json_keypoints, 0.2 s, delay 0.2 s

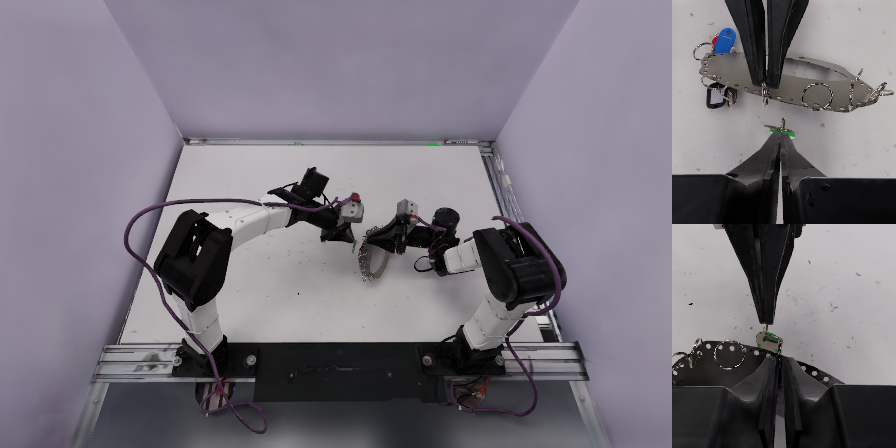R 295 -91 107, 18 98 -6, 98 -18 -5, 2. L 293 -35 111, -14 -84 -52, -99 16 2, 3. Camera -110 11 854, 52 -1 -86, -1 -100 0
{"right": {"points": [274.0, -209.1, 114.0, 284.3, -89.2, 107.3, 305.9, -93.1, 106.2]}, "left": {"points": [310.6, 66.1, 172.8, 281.9, -33.3, 110.9, 304.6, -36.8, 110.3]}}

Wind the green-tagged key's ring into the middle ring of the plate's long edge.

{"right": {"points": [274.0, -209.0, 114.5, 285.3, -89.3, 107.9, 305.0, -92.9, 106.9]}, "left": {"points": [311.3, 65.5, 174.4, 284.6, -34.4, 112.7, 304.4, -37.5, 112.3]}}
